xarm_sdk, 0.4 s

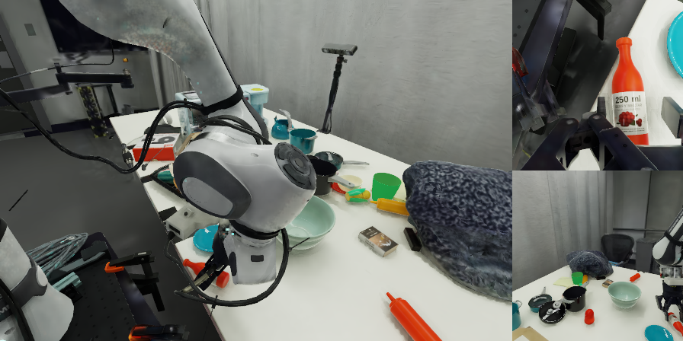R 322 -75 27, -22 43 -88, 89 46 0, 58. Camera 212 -412 470, 47 72 -50, 84 -55 0
arm.set_servo_cartesian([321.6, -74.9, 26.6, 179.8, -28.7, 117.7])
arm.set_gripper_position(555)

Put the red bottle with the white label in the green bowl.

arm.set_servo_cartesian([315.2, -68.7, 20.5, 179.7, -29.8, 120.3])
arm.set_gripper_position(559)
